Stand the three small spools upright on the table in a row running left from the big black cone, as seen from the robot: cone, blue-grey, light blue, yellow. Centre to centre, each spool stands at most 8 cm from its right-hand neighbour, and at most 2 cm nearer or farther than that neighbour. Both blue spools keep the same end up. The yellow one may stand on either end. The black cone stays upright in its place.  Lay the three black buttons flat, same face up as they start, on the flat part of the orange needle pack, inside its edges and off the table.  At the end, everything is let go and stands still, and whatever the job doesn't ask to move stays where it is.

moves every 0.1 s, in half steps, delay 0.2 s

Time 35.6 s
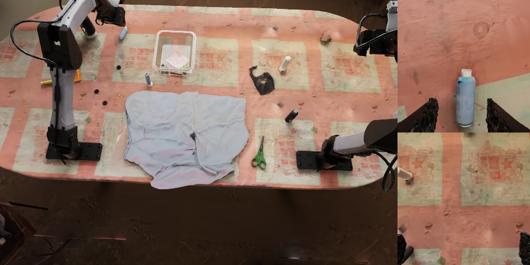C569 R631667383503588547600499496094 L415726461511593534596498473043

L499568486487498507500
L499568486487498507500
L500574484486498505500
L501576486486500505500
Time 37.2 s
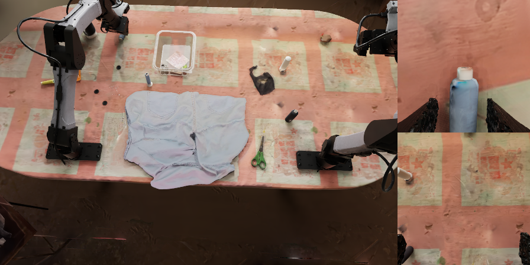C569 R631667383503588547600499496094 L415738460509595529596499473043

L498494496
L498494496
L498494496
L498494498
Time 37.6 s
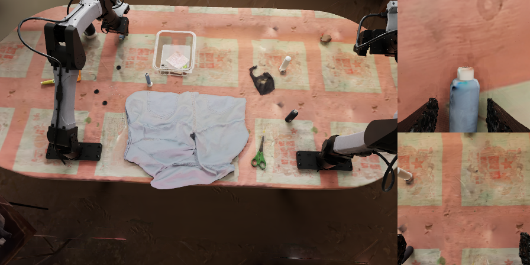C569 R631667383503588547600499496094 L415738460508595529596500474043

L500494498
L500494500
L500494502
L500494504
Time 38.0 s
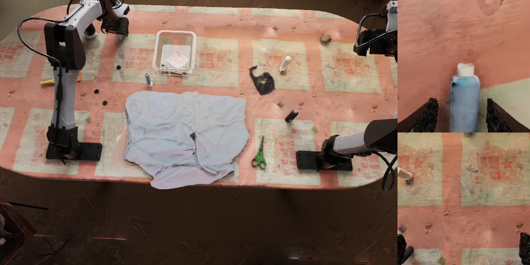C569 R631667383503588547600499496094 L415738459508596528597499474043

L500492504502500500495
L500492504502500500495
L500492504502500500492
L500492504502500500492
L500494504502500500492
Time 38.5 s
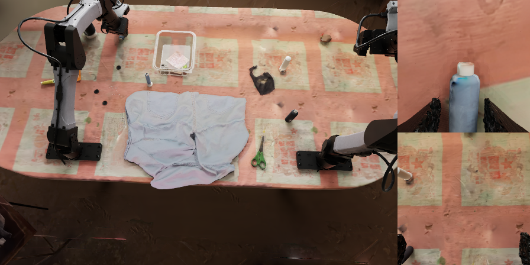C569 R631667383503588547600499496094 L415738459508596528597499474036

L500496502502500500492
L500498502502500500492
L500498502502500500492
L500498502502500500492
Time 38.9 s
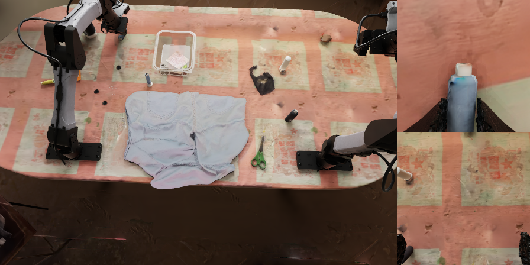C569 R631667383503588547600499496094 L415737459508596528597499474023

L500498502502500500492
L500498502502500500495
L500498502502500500495
L500482500502502500506
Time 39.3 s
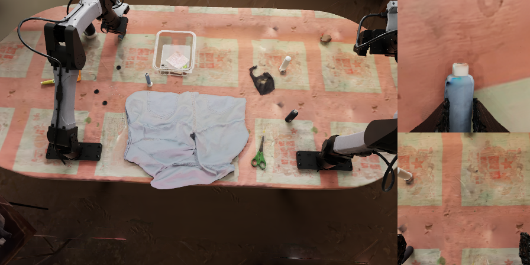C569 R631667383503588547600499496094 L415737459508596528597500474021

L500466500
L500452496502512500500
L497440492502520500500
L497444486502534500500
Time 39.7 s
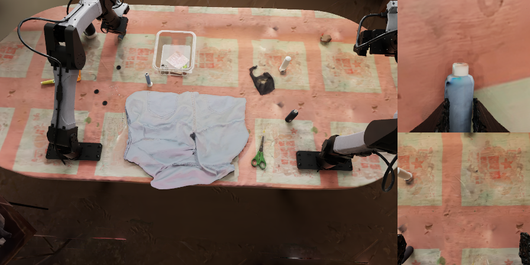C569 R631667383503588547600499496094 L415737459508596528596500474021

L494448478502544500500
L497454474502552496500
L493462471500556496500
L493476465498558496500
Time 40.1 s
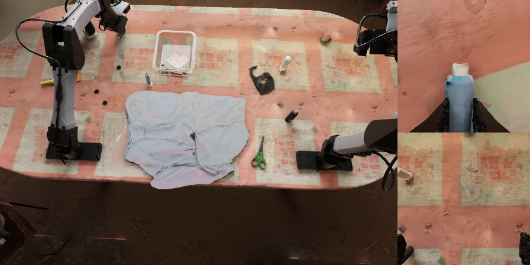C569 R631667383503588547600499496094 L415732458511595528591502458021

L494486460496560496500
L498488458495562494500
L500482460497564494500
L500480460497564494500
